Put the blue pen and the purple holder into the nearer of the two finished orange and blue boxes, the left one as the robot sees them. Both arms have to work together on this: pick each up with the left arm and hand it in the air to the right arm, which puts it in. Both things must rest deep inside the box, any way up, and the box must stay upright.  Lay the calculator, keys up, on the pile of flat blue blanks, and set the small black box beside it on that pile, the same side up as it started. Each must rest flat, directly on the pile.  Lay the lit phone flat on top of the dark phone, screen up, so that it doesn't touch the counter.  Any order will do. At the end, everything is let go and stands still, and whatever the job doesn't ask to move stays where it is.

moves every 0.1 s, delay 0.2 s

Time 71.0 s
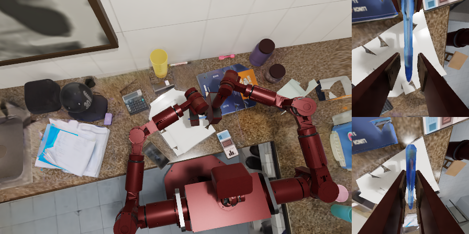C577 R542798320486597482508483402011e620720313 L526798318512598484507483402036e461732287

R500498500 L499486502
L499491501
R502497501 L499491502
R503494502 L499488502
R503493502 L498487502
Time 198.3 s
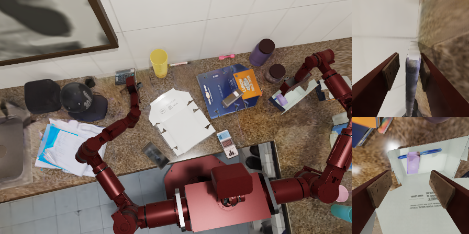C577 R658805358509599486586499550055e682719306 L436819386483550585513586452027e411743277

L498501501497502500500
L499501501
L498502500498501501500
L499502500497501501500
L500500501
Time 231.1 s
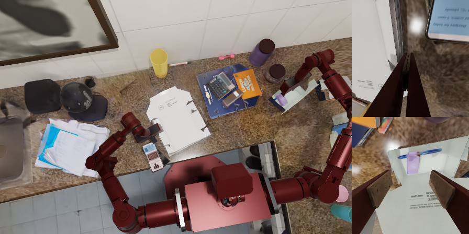C577 R658805358509599486586499550055e682719306 L470826301515598509412518456000e402779260

L502513501
L503513501
L503513500
L506507499
L510502497500498500500
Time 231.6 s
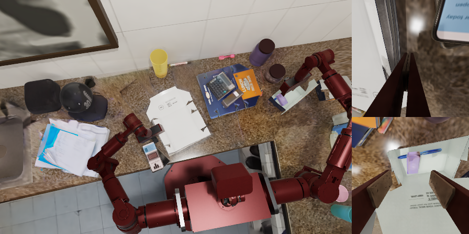C577 R658805358509599486586499550055e682719306 L471833302515598509412518456000e403782259

L507500498
L506500498500498500500
L508500498500497500500
L508500498
L507500498500498500500
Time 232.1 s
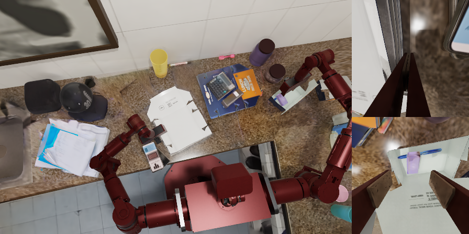C577 R658805358509599486586499550055e682719306 L475834301515598509414518453000e405784260

L507500498
L506500498500498501500
L505501499
L505500499500499500500
L505500499
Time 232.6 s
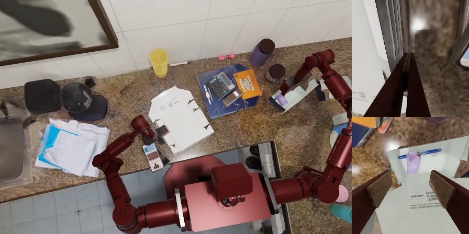C577 R658805358509599486586499550055e682719306 L479834300514598510415517449000e408784262

L504500499500499500500
L504500499
L504500499500499500500
L503500499
L502500499
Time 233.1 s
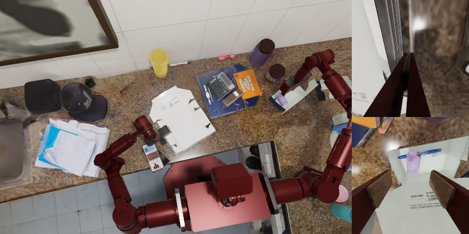C577 R658805358509599486586499550055e682719306 L481834299514598510417517448000e410785263

L502500499500499500500
L502500500
L502500500
L502500499500499500500
L502500499
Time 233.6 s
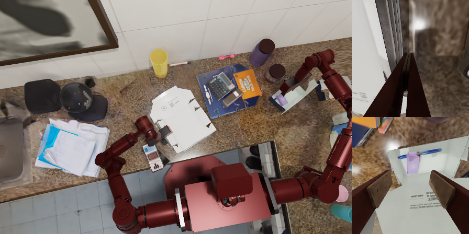C577 R658805358509599486586499550055e682719306 L482834299514598510417517447000e411785264

L502501500
L502501500500499500500
L503500499
L503500499
L502500499
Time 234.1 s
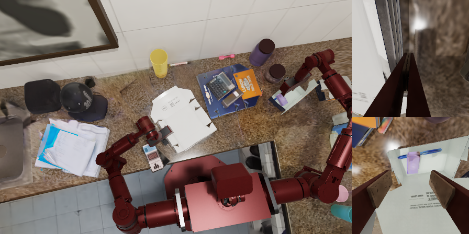C577 R658805358509599486586499550055e682719306 L484834299514598511418518445000e412785264

L502500499500499500500
hold
hold
hold
hold
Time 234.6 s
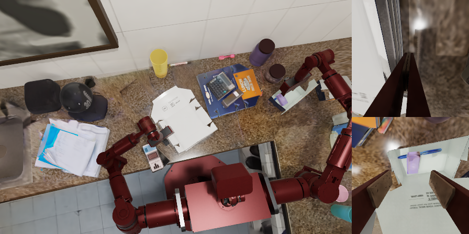C577 R658805358509599486586499550055e682719306 L485834298514598511419518445000e413785264

L496498498
L492495495
L491484494
L491474494
L491464494
L491457494
L492454495
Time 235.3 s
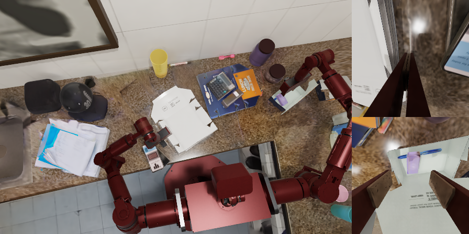C577 R658805358509599486586499550055e682719306 L481826295514599510418517445000e410782265

L492454496
L495474498
L500494500
hold
hold
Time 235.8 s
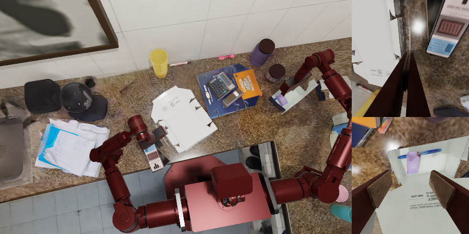C577 R658805358509599486586499550055e681720306 L477807293514598511418518445000e409772269

hold
R492500505501500500500e495501503
R471502519505500500500e481502510
R441504534511499500500e464504518
R411505542515498502500e448508522
R383506540517497505500e433511522
R362507529516497509500e424515518
